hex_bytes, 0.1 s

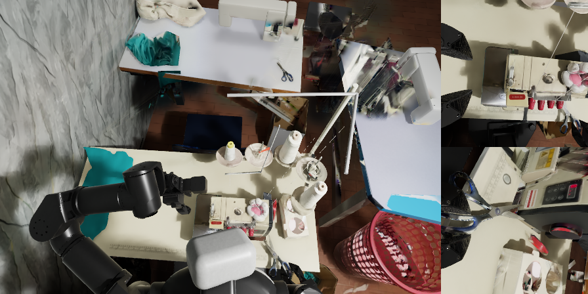R 281 1284 39, -29 65 71, 93 1 37, 31. L -123 985 250, 26 97 0, 1 0 -100, 45. Camera 1327, -1 90 44, 100 1 0

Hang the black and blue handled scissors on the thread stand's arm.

7FF8087FE800800800FFF80080080080080080084B
